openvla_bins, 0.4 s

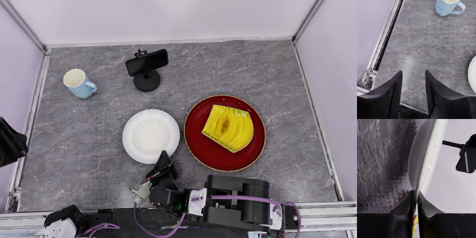R -55 129 831, -43 -63 64, -22 -62 -75, 5. L -407 52 574, -31 -46 84, 92 -36 14, 33. Camera 848, -1 -39 -92

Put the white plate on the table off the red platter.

128 128 128 127 128 128 0 128 128 128 128 128 128 97
